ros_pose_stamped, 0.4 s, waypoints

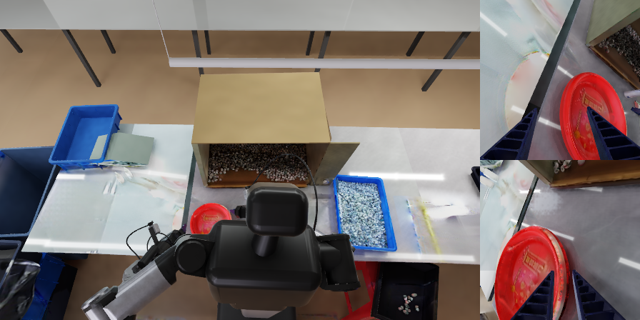R 305 119 63, 37 70 -61, 39 -71 -59, 24. L 199 363 83, 81 -16 -57, 28 -74 61, 63. Camera -194 44 1327, 53 4 -85, 4 -100 -2
right_pose: {position: {x: 0.3050, y: 0.1194, z: 0.0629}, orientation: {x: -0.890, y: -0.113, z: -0.252, w: 0.364}}
right_gripper: {position: 0.0241}
left_pose: {position: {x: 0.1993, y: 0.3631, z: 0.0826}, orientation: {x: 0.841, y: 0.277, z: 0.405, w: 0.228}}
left_gripper: {position: 0.0633}

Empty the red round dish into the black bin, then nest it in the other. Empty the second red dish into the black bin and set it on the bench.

right_pose: {position: {x: 0.3122, y: 0.1090, z: 0.0849}, orientation: {x: -0.888, y: -0.116, z: -0.256, w: 0.365}}
right_gripper: {position: 0.0641}
left_pose: {position: {x: 0.1994, y: 0.3630, z: 0.0827}, orientation: {x: 0.841, y: 0.277, z: 0.405, w: 0.228}}
left_gripper: {position: 0.0640}
